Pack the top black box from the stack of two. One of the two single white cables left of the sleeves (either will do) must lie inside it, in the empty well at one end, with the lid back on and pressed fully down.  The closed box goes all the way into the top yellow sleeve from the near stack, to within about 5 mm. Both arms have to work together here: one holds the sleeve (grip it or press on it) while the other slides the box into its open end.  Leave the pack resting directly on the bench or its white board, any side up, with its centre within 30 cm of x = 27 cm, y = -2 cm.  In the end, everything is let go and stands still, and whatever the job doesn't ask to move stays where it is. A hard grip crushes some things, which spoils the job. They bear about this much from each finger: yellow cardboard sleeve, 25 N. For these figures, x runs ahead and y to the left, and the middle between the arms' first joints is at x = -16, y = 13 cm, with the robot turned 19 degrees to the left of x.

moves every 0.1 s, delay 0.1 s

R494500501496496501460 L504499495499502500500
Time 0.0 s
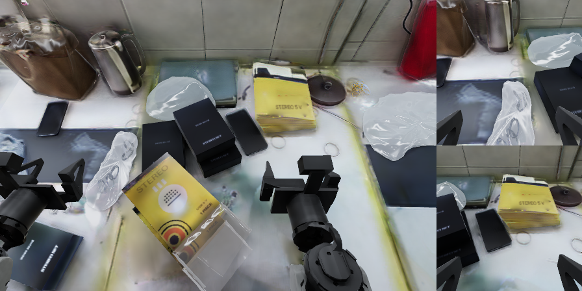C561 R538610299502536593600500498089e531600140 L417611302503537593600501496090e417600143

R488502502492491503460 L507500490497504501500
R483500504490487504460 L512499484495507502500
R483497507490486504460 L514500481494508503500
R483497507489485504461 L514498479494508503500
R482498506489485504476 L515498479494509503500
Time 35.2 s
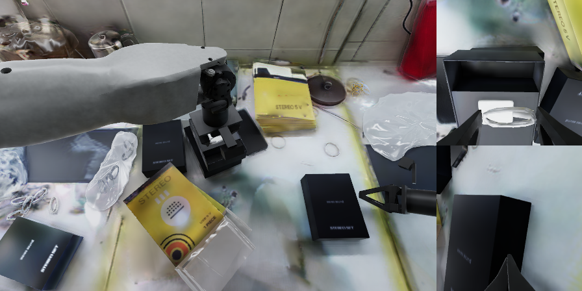C561 R596653295429561534569571515000e628539203 L501629324499600499408499461052e404555279

L509503500501502500500
L508503500
L507503500500502500500
L507503501
L505502501500502500500
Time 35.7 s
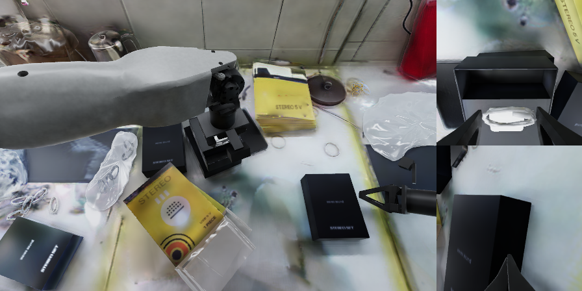C561 R596653295429561534569571515000e628539203 L504630323499600500407499463052e407556279

L502501500
Le501505498
Le501505497
hold
hold
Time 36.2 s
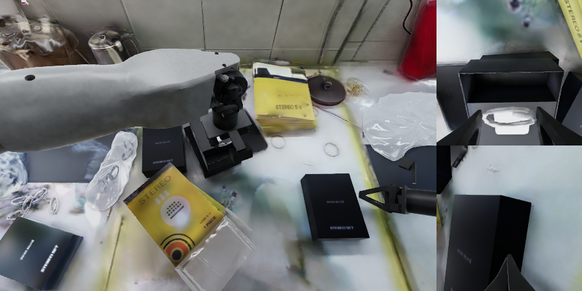C561 R596653295429561534569571515000e628539203 L506631323500600500406500465052e409557278

hold
hold
L500507497500498501500
L500514494500497501500
L499527495
L500538495
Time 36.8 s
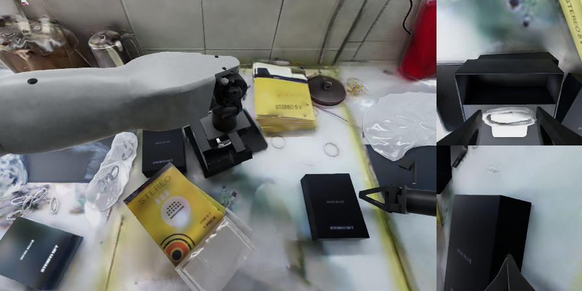C561 R596653295429561534569571515000e628539203 L505635323499600500407499463052e409559277

L500536496
L501519497500500500514e505513492
L502505499500500499512e502508495
L503499500500500499508
L501498501
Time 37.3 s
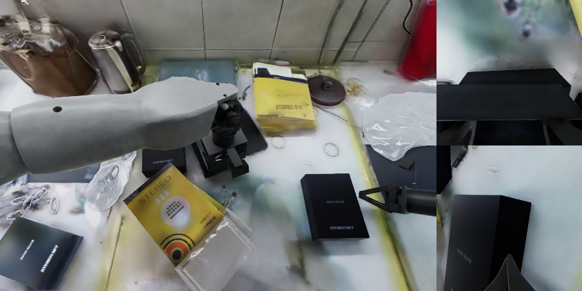C561 R596653295429561534569571515000e628539203 L504646321499600499407498462063e411565274

L501498501
L501498501
L501486501
L501473501
L502459502501500499528
L499454504501500499528
